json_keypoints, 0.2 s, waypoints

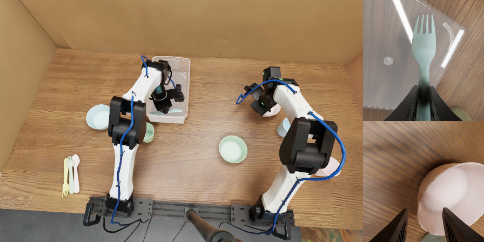R 443 -293 63, 17 -16 -97, 63 -74 23, 43. L 409 137 46, -21 -15 -97, -88 -40 25, 14. Camera 29 50 862, 38 1 -92, 6 -100 1
{"right": {"points": [422.7, -273.9, 179.6, 423.7, -269.6, 55.6, 463.3, -316.0, 70.2]}, "left": {"points": [433.9, 155.1, 162.1, 393.9, 129.9, 50.4, 424.0, 143.6, 41.8]}}

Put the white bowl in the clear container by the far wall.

{"right": {"points": [419.4, -273.8, 157.0, 414.1, -269.5, 33.2, 454.3, -315.7, 45.6]}, "left": {"points": [435.8, 155.1, 154.5, 402.4, 133.3, 40.9, 419.9, 141.6, 35.9]}}
